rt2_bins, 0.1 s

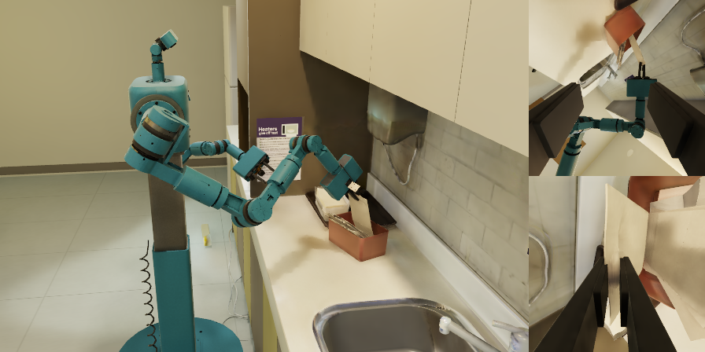R 687 -201 211, 61 24 -76, -70 -29 -65, 8. L 408 114 191, 53 -82 -22, 71 28 64, 54. Camera 125 -1769 884, 13 93 -34, 99 -14 0

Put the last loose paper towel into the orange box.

0 124 127 126 129 128 128 255 128 128 128 128 128 128 65
